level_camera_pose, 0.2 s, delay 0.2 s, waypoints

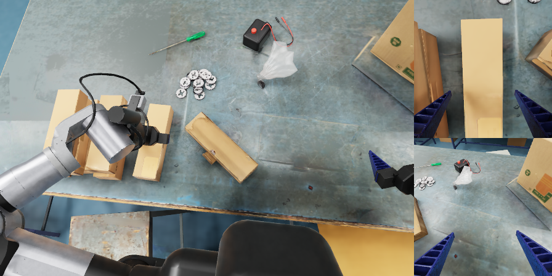R 356 606 168, -15 58 80, 98 0 19, 103. L -260 785 281, 5 94 34, 99 1 -15, 103. Camera 870, -9 94 32, 100 10 0
R589652292485558580598500519103 L435696320505594534599501485103

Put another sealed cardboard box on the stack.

L435697320505594534599501485103
